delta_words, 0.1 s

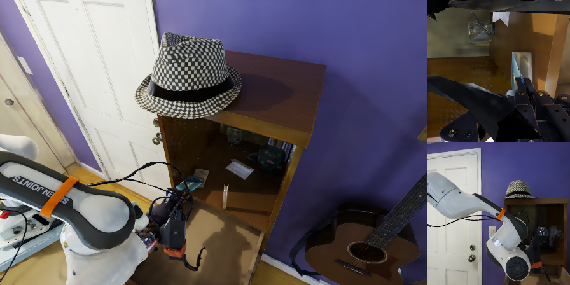R -87 537 395, 45 25 86, -9 97 -23, 4. Camera 202, 1 64 77, 100 -1 0

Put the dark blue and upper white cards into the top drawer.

R left 9 up 3 away 4 tipleft 1 close 4
